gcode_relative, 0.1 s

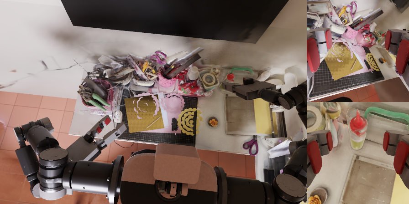R 565 -345 164, 55 16 -82, 30 -95 1, 106. L 258 252 230, 79 -56 -24, -36 -75 55, 106. Camera 6 58 1296, 33 2 -94, 11 -99 1

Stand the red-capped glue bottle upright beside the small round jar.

T1 G91 G1 X0.0 Y0.0 Z0.0 A0.0 B0.0 C0.0 S105.4
